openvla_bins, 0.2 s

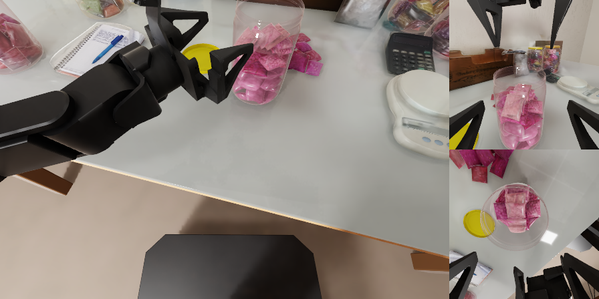R 65 -258 262, -1 49 87, 34 82 -46, 99. L -3 -168 291, 77 -60 24, 64 67 -37, 99. Base. Camera 357, 1 -49 -87

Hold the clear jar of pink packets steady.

128 128 128 128 128 128 253 128 128 128 128 128 128 253 136 126 129
